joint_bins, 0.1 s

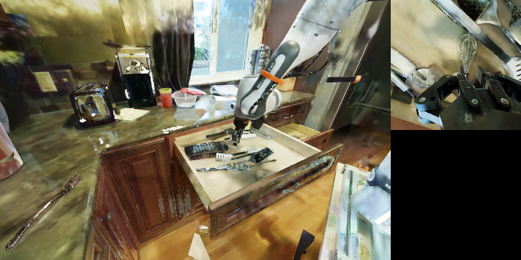R joints 13 19 -13 -138 9 163 -17, 517 -19 -106, 9 -2 -100, -16 99 -3, 30. Camera 205 602 336, 62 -62 -48, -72 -70 -3

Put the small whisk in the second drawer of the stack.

127 131 129 129 128 130 128 86
